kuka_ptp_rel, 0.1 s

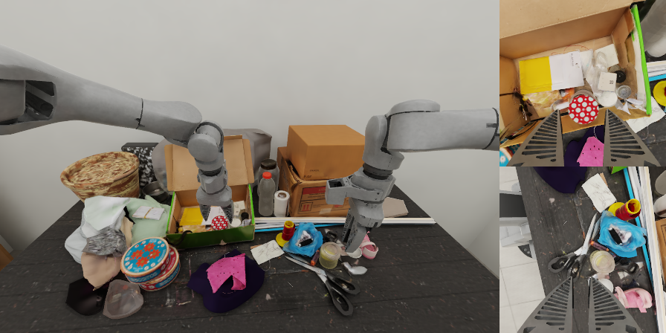R joints 34 -69 -110 -131 25 -70 63, 271 -260 170, 0 0 -100, 98 -18 0, 28. L joints -38 37 124 -99 -159 29 54, 400 131 138, 22 2 -97, -9 -100 -4, 77. Base. Camera -119 26 649, 87 0 -50, 0 -100 1

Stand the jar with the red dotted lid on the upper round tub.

R: GRIP(28.6)
L: PTP_REL {A1 0.14, A2 -0.19, A3 0.00, A4 0.56, A5 0.00, A6 0.00, A7 -0.42}
L: GRIP(78.0)
